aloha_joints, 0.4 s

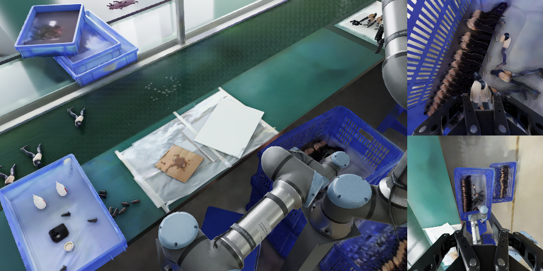R joints -117 -98 -70 -110 96 44, 406 -600 403, -7 16 -98, -95 -32 2, 70. L joints -151 -179 -44 -35 109 -11, 382 -491 -310, 38 0 -93, -69 -66 -28, 44. Camera -396 299 1096, 64 -16 -76, -24 -97 0
[-2.630, -3.121, -0.776, -0.619, 1.906, -0.186, 0.51, -2.036, -1.716, -1.219, -1.918, 1.677, 0.770, 0.79]

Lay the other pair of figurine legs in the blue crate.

[-2.633, -3.138, -0.769, -0.610, 1.908, -0.189, 0.05, -2.036, -1.716, -1.219, -1.918, 1.677, 0.770, 0.80]
